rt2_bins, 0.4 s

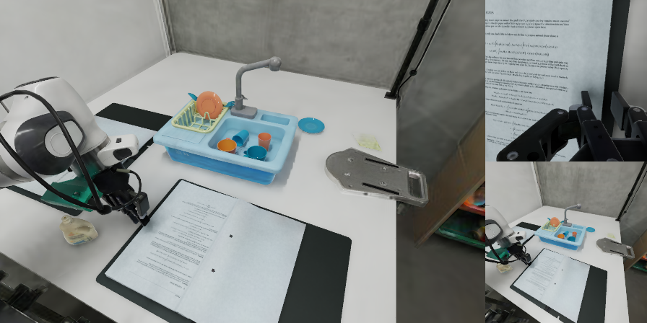R 446 -6 42, -2 -29 -96, 0 96 -29, 28. Camera 223 -369 559, 67 29 -69, 39 -92 0

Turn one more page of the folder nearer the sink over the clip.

0 128 128 124 128 128 128 173
